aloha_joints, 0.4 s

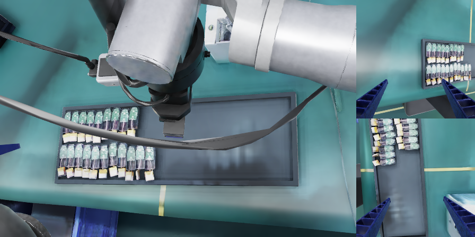R joints -76 -34 56 -101 -77 85 -101, 339 37 121, -1 34 -94, 100 1 -1, 102. L joints 23 46 42 -120 83 89 88, 243 403 102, 41 -33 -85, 5 -93 38, 103. Camera 151 -198 720, 23 36 -91, 9 -93 -34
[0.395, 0.799, 0.739, -2.089, 1.446, 1.556, 1.540, 0.99, -1.330, -0.599, 0.973, -1.771, -1.348, 1.475, -1.769, 0.99]

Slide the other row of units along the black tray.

done
